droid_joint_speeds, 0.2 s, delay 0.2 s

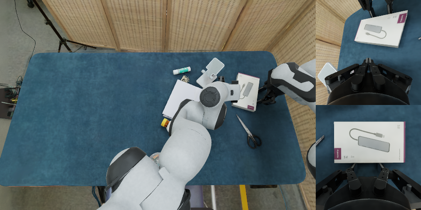R joints -40 49 14 -89 4 133 -151, 625 -541 20, 7 23 -97, 95 -30 -1, 60. L joints -51 65 9 -69 -36 175 36, 652 -342 55, 48 -45 -75, -85 -4 -53, 1. Camera 245 -13 868, 36 0 -93, 0 -100 0

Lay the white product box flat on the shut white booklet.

[-0.03, 0.04, 0.12, 0.05, -0.15, -0.04, -0.02, 0.30, 0.00, 0.00, 0.00, 0.00, 0.00, 0.00, 0.00, 1.00]
